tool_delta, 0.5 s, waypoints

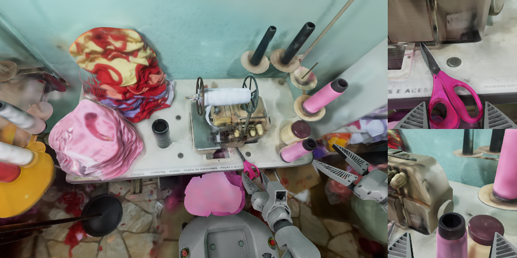R 516 585 159, -48 46 75, 84 0 54, 99. L 312 762 113, -2 69 72, 100 0 3, 69. Camera 771, 8 92 38, 100 -8 0

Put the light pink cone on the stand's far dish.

R488501554500500500501 L492501487500500500460
